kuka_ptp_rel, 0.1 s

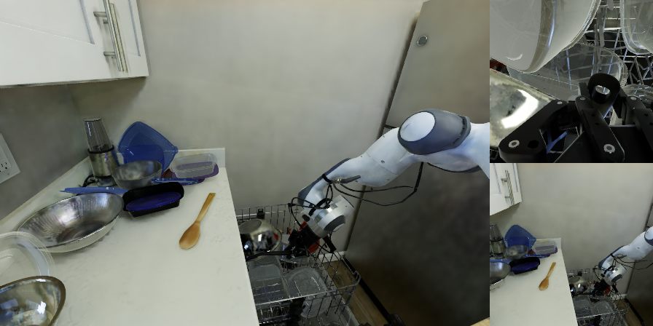R joints -23 60 29 -111 58 166 -147, 564 121 -244, 16 57 -81, -98 15 -9, 28. Camera 0 496 488, 87 -26 -41, -28 -96 2

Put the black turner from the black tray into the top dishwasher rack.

PTP_REL {A1 0.03, A2 0.58, A3 0.00, A4 0.42, A5 -0.15, A6 0.15, A7 -0.10}
GRIP(0.4)
